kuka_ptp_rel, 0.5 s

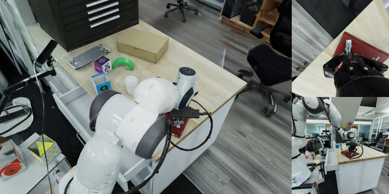R joints -17 21 20 -115 -10 136 -26, 605 27 59, 0 0 -100, -58 82 0, 21. Camera -40 -262 1017, 52 41 -75, 62 -78 0

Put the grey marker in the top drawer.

PTP_REL {A1 -0.02, A2 -3.06, A3 0.14, A4 1.08, A5 1.74, A6 -3.88, A7 -1.05}
GRIP(0.1)
